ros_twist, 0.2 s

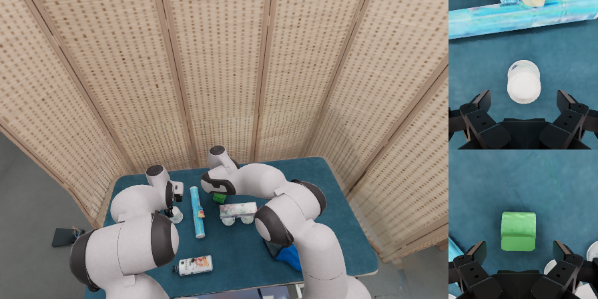R 587 65 101, 0 0 -100, -42 -91 0, 85. L 483 317 119, 0 -1 -100, -100 -3 0, 85. Camera -45 49 1141, 66 -2 -75, -6 -100 -3

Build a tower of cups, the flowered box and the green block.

right_twist: {linear: {x: 0.004, y: 0.004, z: -0.047}, angular: {x: 0.00, y: 0.00, z: -0.02}}
right_gripper: {position: 0.085}
left_twist: {linear: {x: 0.000, y: 0.000, z: 0.000}, angular: {x: 0.00, y: 0.00, z: 0.00}}
left_gripper: {position: 0.085}
